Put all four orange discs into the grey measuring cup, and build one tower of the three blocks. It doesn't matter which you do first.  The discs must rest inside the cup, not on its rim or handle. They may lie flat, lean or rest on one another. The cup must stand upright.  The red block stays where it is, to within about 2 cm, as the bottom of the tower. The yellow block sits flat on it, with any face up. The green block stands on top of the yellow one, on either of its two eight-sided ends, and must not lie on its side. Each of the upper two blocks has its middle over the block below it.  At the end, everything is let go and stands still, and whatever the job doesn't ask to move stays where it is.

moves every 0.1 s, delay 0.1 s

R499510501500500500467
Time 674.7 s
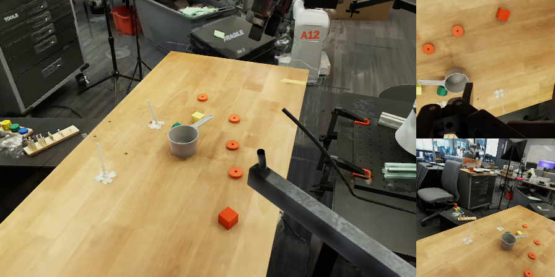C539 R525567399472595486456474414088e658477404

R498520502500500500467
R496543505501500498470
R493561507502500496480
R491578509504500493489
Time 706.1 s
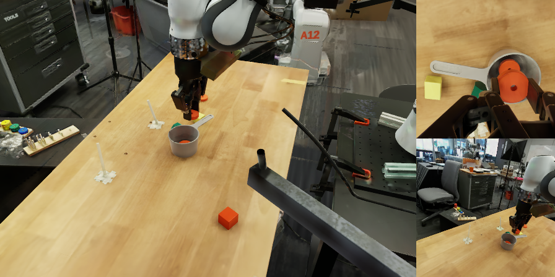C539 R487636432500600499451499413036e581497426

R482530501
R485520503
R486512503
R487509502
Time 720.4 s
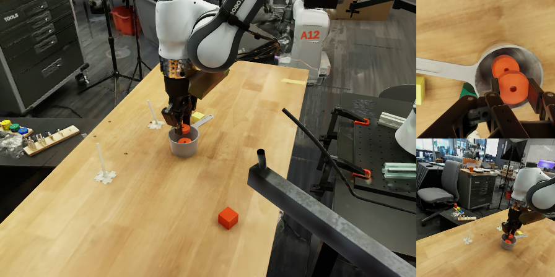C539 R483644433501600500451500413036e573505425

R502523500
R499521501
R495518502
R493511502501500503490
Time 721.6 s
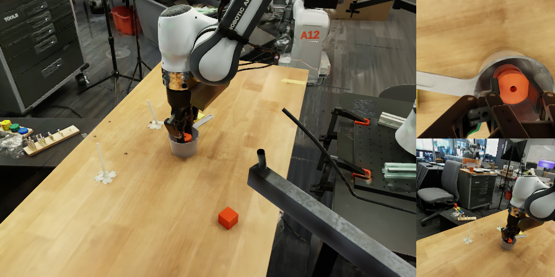C539 R484652433501600499451500413036e571508425

hold
hold
hold
hold
hold
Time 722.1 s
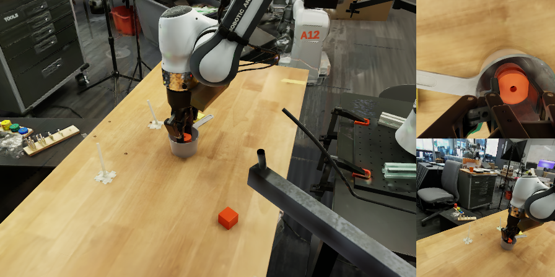C539 R483652433500600500451500413036e570509425

hold
hold
hold
hold
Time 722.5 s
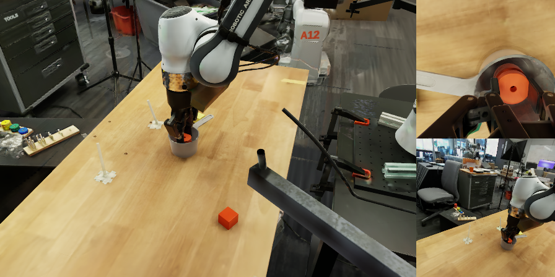C539 R483652433500600500451500413036e570509425

R501499500500501500514
R501498500500501500505
R500488499500501500505
R500478499
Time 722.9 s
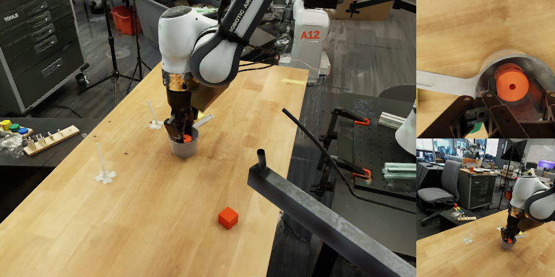C539 R483652433500600500451500413041e571508425

R502466503
R504456507
R513461526502503496500
R522469544505505493500
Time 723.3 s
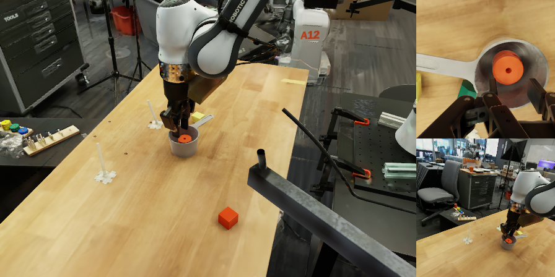C539 R481644435498600502451500413041e573505425

R528484562507507491500
R530496572509508490500
R526507566508508491500
R521513556507507493500
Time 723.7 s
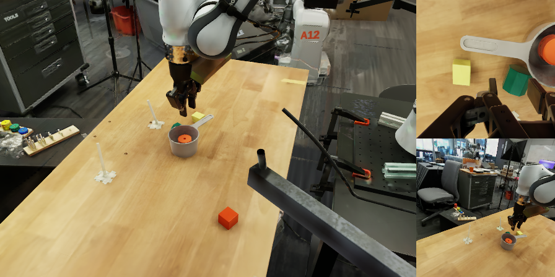C539 R488640456505599510445511417041e575503426

R513518537504505495500
R507521523502503496500
R502517511501501497500
R498512505
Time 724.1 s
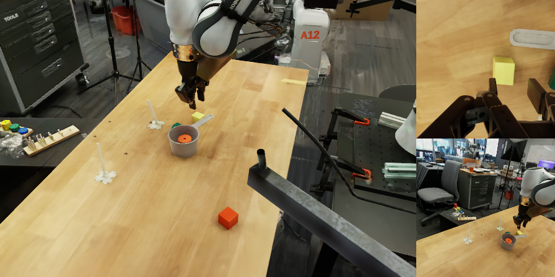C539 R492644465509599514443516420041e574505428

R497507503
R497504503
R497503502
R497503502
